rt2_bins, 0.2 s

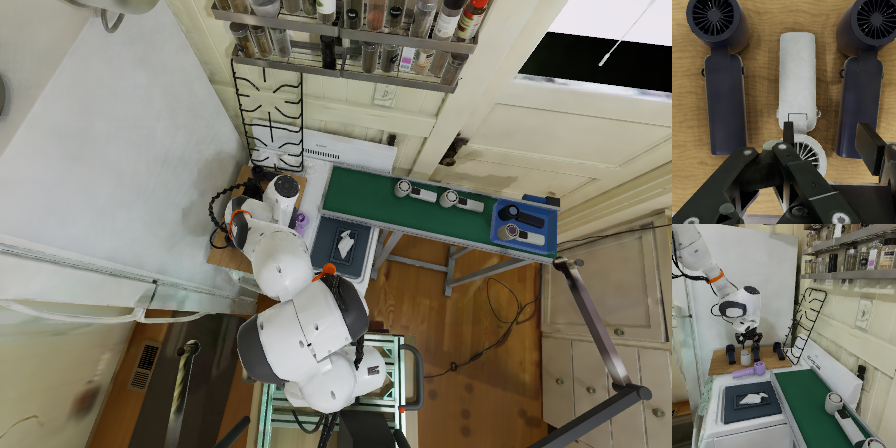R 479 291 130, 5 40 -91, 99 -16 -2, 50. Camera 132 -7 1152, 31 3 -95, 6 -100 -1

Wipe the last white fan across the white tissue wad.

0 127 132 125 131 128 128 109
